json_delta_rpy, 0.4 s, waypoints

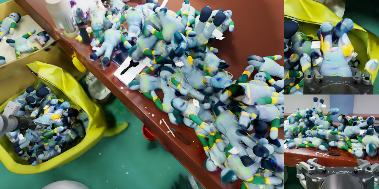R 413 -197 152, 94 16 -29, 16 -99 -1, 101. L 295 431 -132, 34 8 -94, 26 -96 1, 73. Camera 455 -135 785, 30 30 -90, 69 -73 -1

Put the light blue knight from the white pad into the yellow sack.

{"left": {"position": {"x": -9.5, "y": 10.8, "z": -14.7}, "rotation": {"roll": 0.9, "pitch": -0.2, "yaw": -0.3}, "grip": 0.34}}
